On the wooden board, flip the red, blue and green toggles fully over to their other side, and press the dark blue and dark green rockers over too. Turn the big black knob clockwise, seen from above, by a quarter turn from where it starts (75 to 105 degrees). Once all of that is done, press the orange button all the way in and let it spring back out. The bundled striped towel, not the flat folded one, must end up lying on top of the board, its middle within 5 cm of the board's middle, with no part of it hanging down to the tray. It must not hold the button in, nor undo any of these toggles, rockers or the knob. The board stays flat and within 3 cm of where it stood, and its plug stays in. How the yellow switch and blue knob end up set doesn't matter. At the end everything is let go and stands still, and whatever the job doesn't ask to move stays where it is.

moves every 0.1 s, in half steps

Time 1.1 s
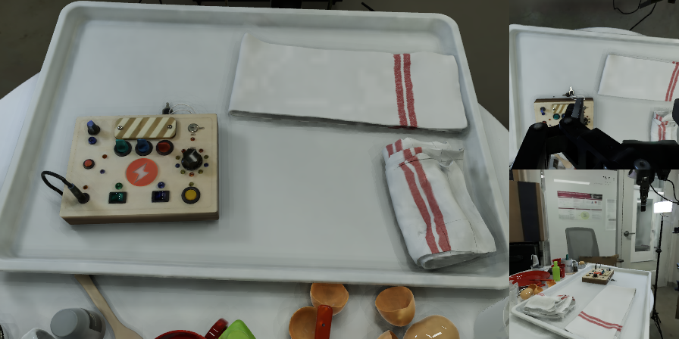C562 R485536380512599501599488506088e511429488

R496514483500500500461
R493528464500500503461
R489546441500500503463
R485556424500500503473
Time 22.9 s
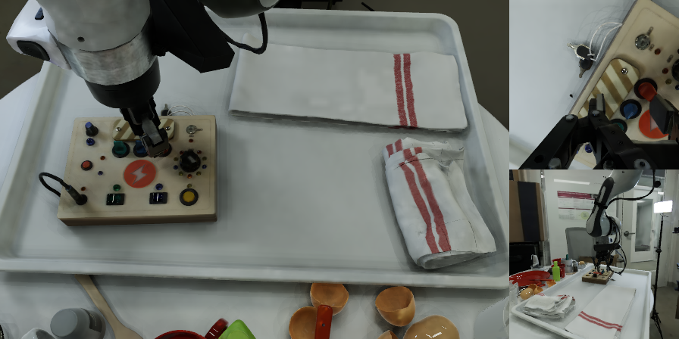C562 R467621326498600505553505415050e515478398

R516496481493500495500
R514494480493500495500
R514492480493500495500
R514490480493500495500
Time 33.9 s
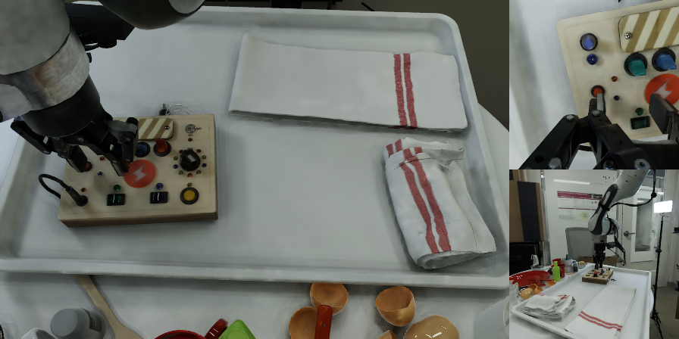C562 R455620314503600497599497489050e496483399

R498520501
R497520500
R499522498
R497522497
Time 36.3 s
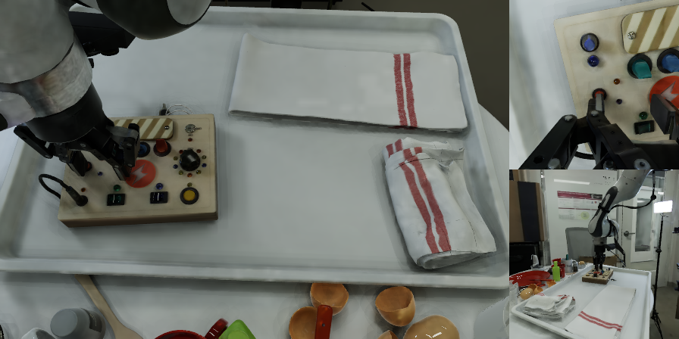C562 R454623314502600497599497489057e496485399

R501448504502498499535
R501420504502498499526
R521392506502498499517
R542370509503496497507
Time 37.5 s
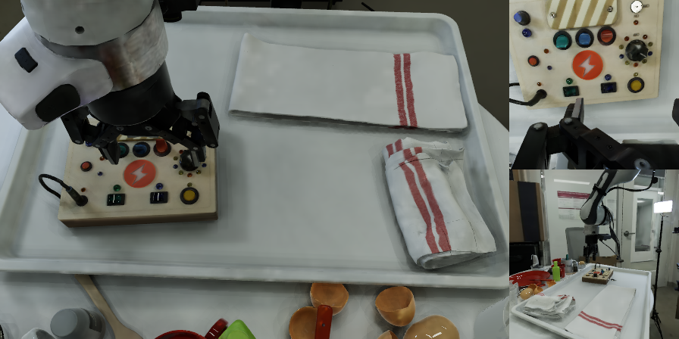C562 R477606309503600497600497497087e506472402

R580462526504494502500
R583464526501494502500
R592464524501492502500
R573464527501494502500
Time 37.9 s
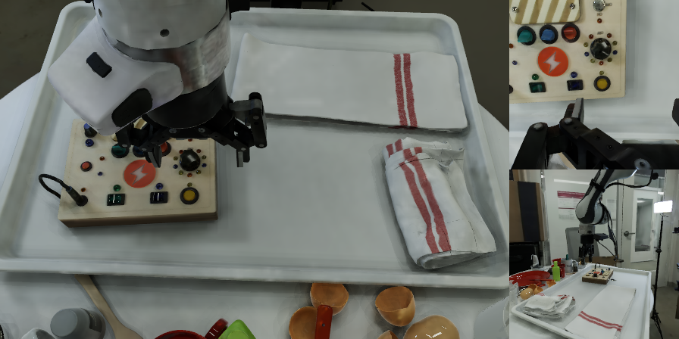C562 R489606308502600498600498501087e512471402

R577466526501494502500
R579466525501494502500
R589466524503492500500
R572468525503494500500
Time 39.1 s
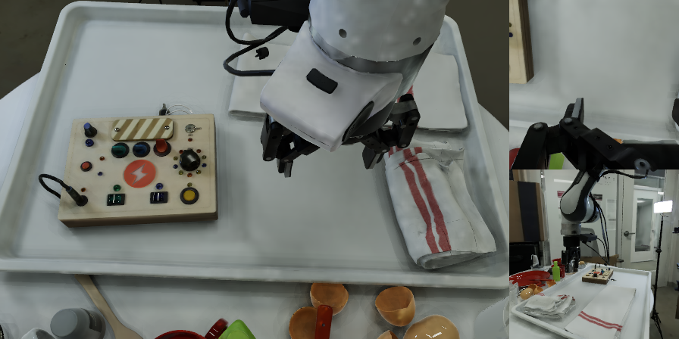C562 R524606307501600498599499512087e526470403

R571476518503494503500
R574478516503494503500
R584482512503492503500
R564482511503494503500
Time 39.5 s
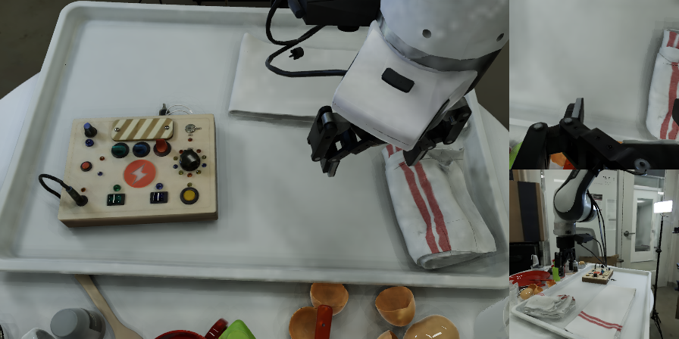C562 R536605308501600498599499516087e530470403

R567488508503494503500
R568496505504494502500
R571500503504494502500
R564500503504494502500
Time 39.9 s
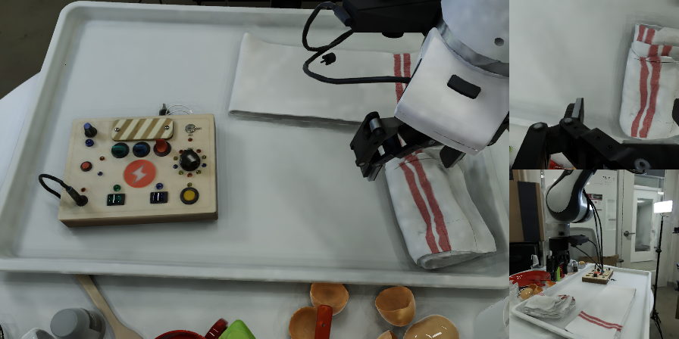C562 R547607308501600498598499519087e534472403

R554500504505496503500
R544498505505498503500
R536496506
R531492505
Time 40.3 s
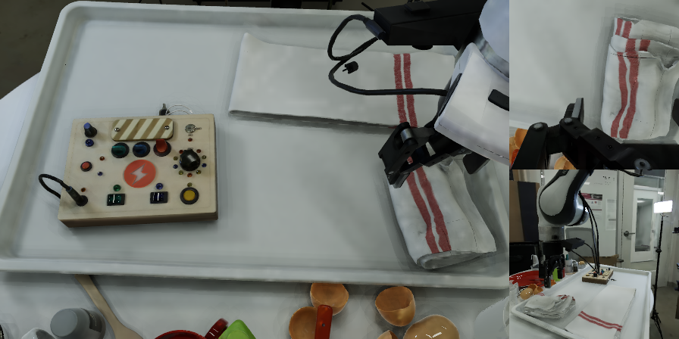C562 R554610307501600498598499520087e537475402

R524490506
R521488506
R519486507
R521486509
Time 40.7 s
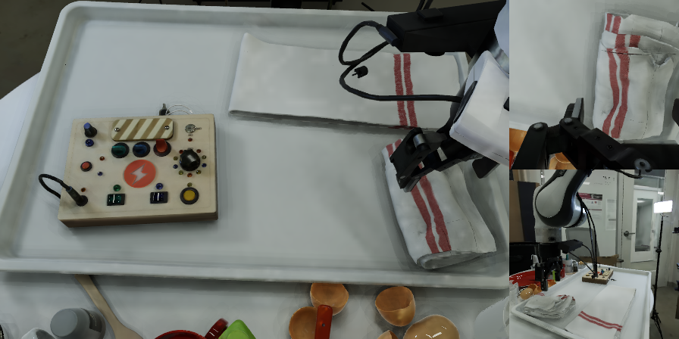C562 R557611307501600498598499520087e539476402

R521488509
R519486510
R513486510
R508482509
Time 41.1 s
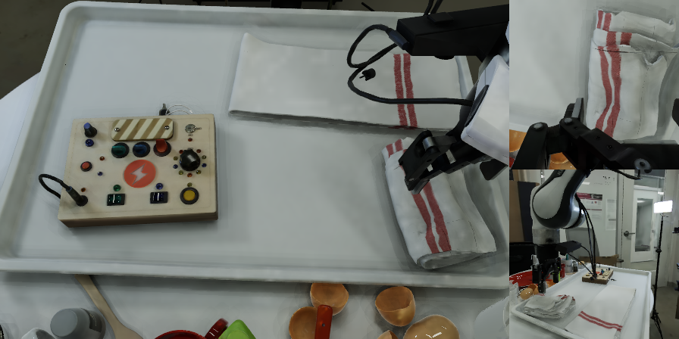C562 R559612306501600498598499520087e540477402

R503482510
R502480511
R502480511
R502480511
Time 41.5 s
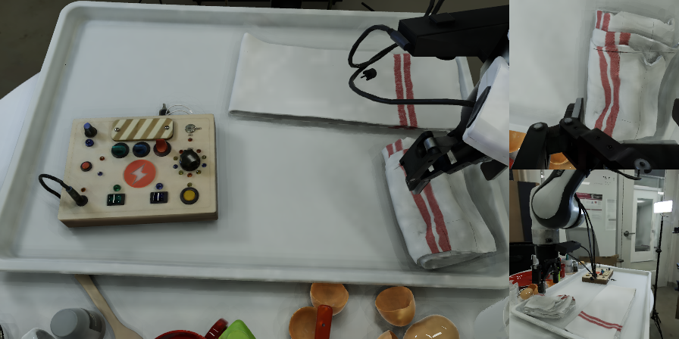C562 R559612307501600499598499520087e540478402

R501480510
R499482508
R497484508
R495488507
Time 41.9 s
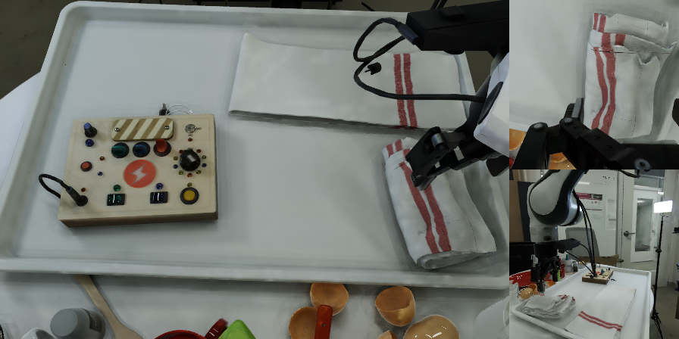C562 R560610307500600500598500521087e540477402

R495494507
R495500507
R497502508
R498502507
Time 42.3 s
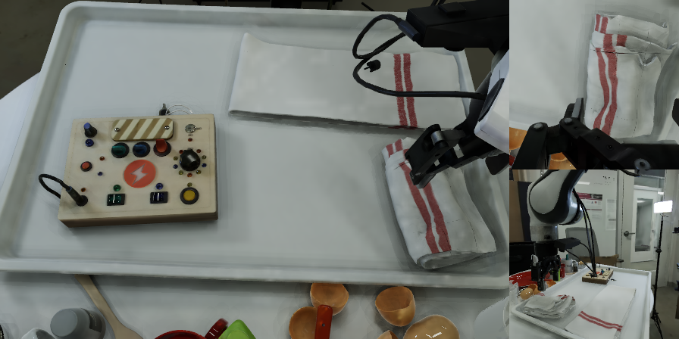C562 R559609307500600501598500520087e541476403

R500500506
hold
hold
hold
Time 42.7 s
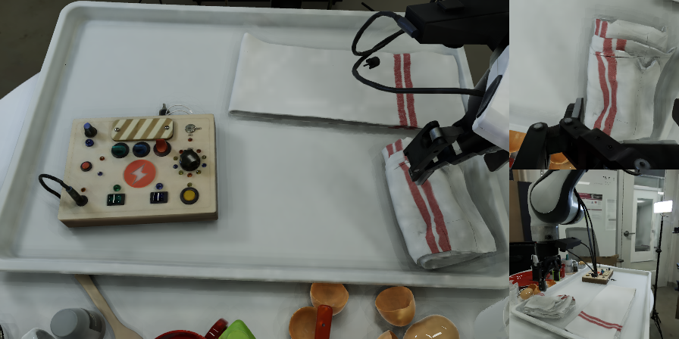C562 R559609308499600501598500520087e541476403

hold
R502502496
R502502496
R500502497
R500502497
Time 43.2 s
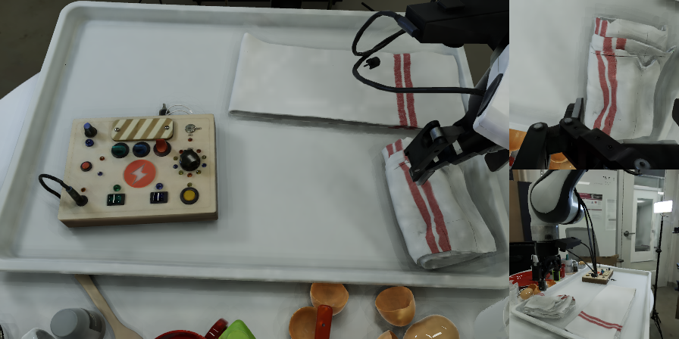C562 R559609308500600501598500520087e541476403

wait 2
R504522502
R505540506500502500500
R507558505
R507570502
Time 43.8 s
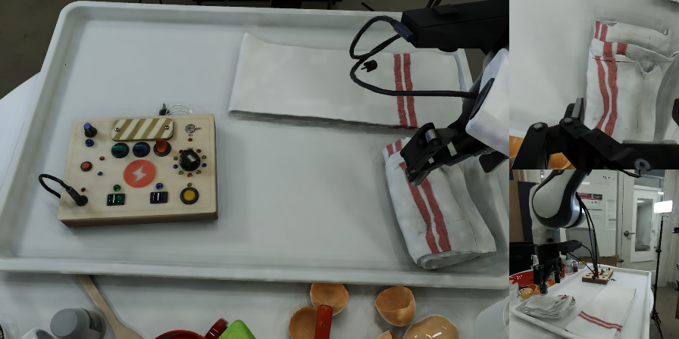C562 R559613309499600500598501520087e541477402

R506570498
R506564492
R510546487
R511538482
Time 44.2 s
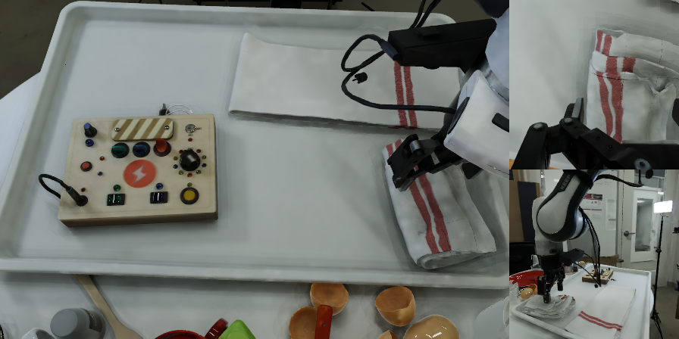C562 R558620311498600501598502521087e542481401

R513536481
R513530481
R513532481
R513532481
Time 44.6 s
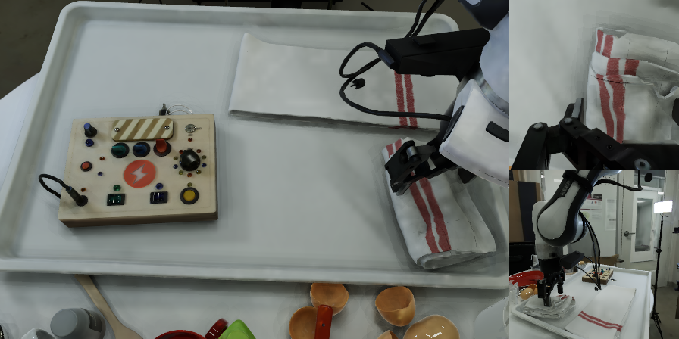C562 R558623311498600501598502521087e542483400

R513532481
R513534481
R514534483499504496500
R514532483499504496500
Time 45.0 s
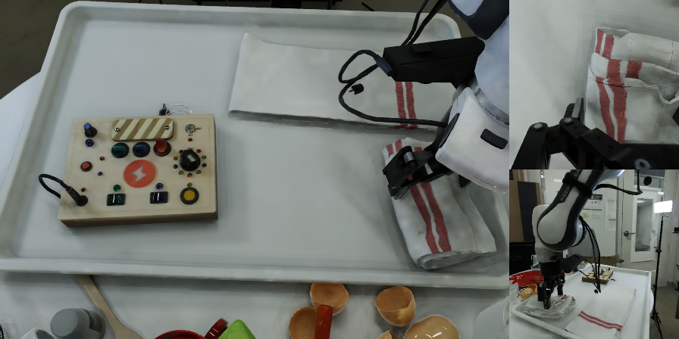C562 R559626311498600500598502521087e542486400

R513526484499504496500
R511520482
R511516482
R511514482
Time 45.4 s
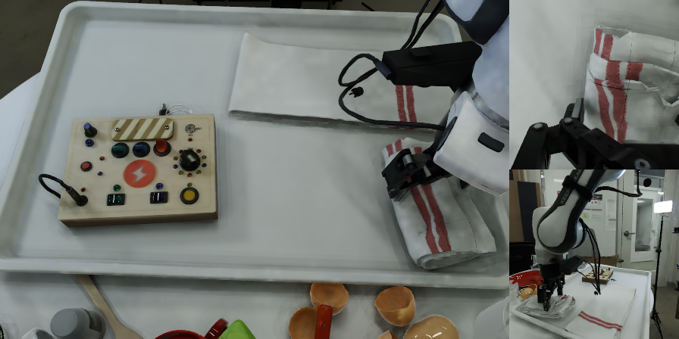C562 R559627311498600500598502520087e543487399

R511514485
R511514485
R510514487
R508510491
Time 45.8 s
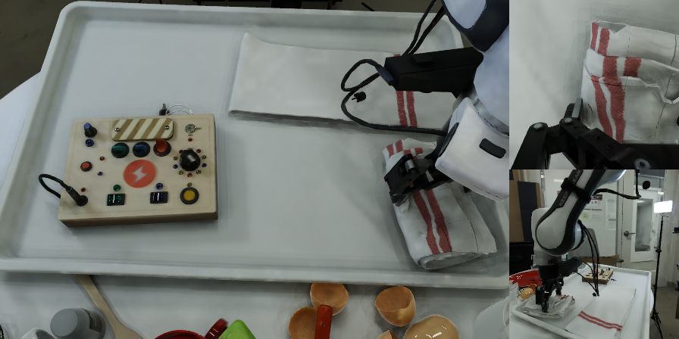C562 R560628309498600499598502519087e543488399

R503506495
hold
hold
R500496503
